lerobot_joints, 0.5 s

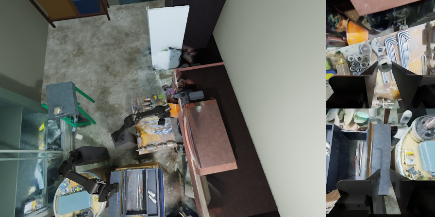R joints -139 118 112 -72 21 57, 373 39 287, 38 -16 -91, -33 -94 2, 20. L joints -86 129 98 -51 6 31, -12 658 135, 10 13 -99, 88 -47 2, 26. Camera 292 529 1458, -28 12 -95, 41 91 0
{"right_j1.pos": -139.4, "right_j2.pos": 117.9, "right_j3.pos": 112.0, "right_j4.pos": -72.4, "right_j5.pos": 21.4, "right_j6.pos": 57.4, "right_grip.pos": 24, "left_j1.pos": -86.3, "left_j2.pos": 129.1, "left_j3.pos": 97.5, "left_j4.pos": -51.1, "left_j5.pos": 6.1, "left_j6.pos": 31.1, "left_grip.pos": 30}

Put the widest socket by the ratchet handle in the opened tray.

{"right_j1.pos": -139.4, "right_j2.pos": 117.9, "right_j3.pos": 112.0, "right_j4.pos": -72.4, "right_j5.pos": 21.4, "right_j6.pos": 57.4, "right_grip.pos": 23, "left_j1.pos": -105.6, "left_j2.pos": 109.4, "left_j3.pos": 77.1, "left_j4.pos": -49.7, "left_j5.pos": 2.6, "left_j6.pos": 9.5, "left_grip.pos": 0}
